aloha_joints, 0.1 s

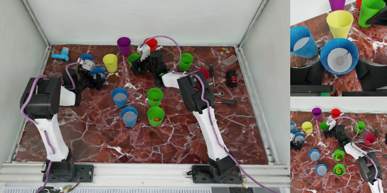R joints 28 143 97 30 -18 -4, 564 41 47, 67 69 -28, -71 70 1, 67. L joints 1 116 44 55 30 9, 474 236 56, 84 -48 -25, -50 -87 0, 71. Camera -170 -6 923, 52 0 -86, 1 -100 1
[0.017, 2.017, 0.768, 0.953, 0.520, 0.159, 0.79, 0.482, 2.502, 1.691, 0.522, -0.307, -0.077, 0.75]

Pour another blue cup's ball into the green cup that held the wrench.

[0.016, 2.016, 0.767, 0.941, 0.521, 0.157, 0.75, 0.482, 2.499, 1.684, 0.537, -0.305, -0.081, 0.70]
